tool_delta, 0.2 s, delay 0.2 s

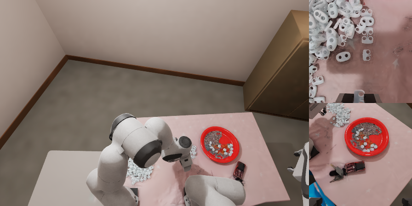R 642 829 227, -24 95 21, 66 0 75, 78. L 150 1146 341, 1 100 0, 30 0 -95, 10. Camera 1199, -2 82 57, 100 2 0

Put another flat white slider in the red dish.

R500500500 L624551480500498523496
